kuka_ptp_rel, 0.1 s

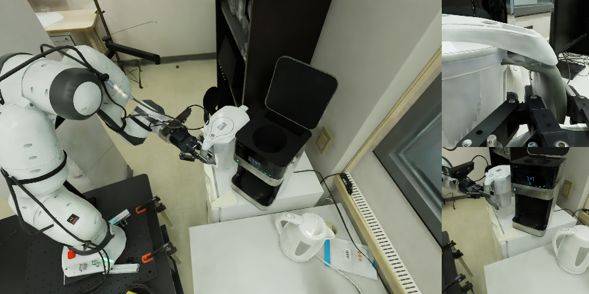R joints 44 19 5 -135 -74 87 -21, 450 117 221, 53 -84 -9, -85 -53 -3, 26. Camera 325 -369 943, 21 57 -80, 94 -35 0

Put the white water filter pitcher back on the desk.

GRIP(0.0)
